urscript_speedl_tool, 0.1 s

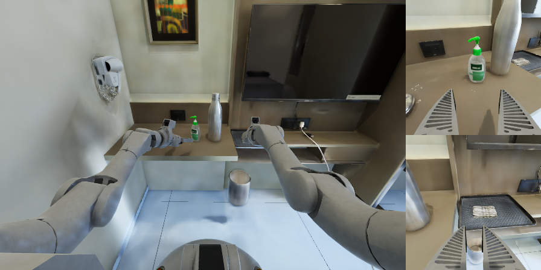R 271 472 870, 11 50 86, 99 -1 -12, 35. L -114 465 846, 37 44 82, 91 0 -41, 99. Base. Camera 555, 0 46 89, 100 0 0

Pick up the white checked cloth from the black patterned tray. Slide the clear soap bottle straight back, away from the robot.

speedl(in_tool([0.000, 0.000, 0.000, 0.00, 0.00, 0.00]), a=5) # right
rq_move(180) # right
speedl(in_tool([0.023, -0.010, 0.015, -0.04, 0.02, 0.02]), a=5) # left
rq_move(47) # left
set_base([0.000, 0.000, 0.00])
